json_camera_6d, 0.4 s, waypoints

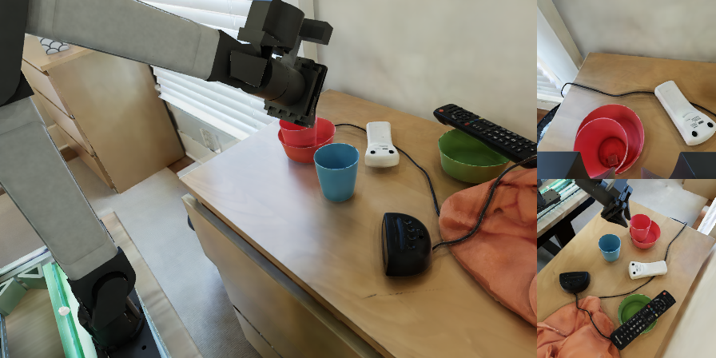R 63 -103 658, 50 -2 87, 81 35 -46, 28. Camera 460, -16 -76 -63
{"arm": {"position": [0.063, -0.103, 0.658], "rotation": [0.296, -0.937, -0.187, 0.815, 0.350, -0.462], "gripper": 0.028}}

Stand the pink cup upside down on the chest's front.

{"arm": {"position": [0.091, -0.101, 0.713], "rotation": [0.295, -0.937, -0.186, 0.819, 0.348, -0.457], "gripper": 0.028}}
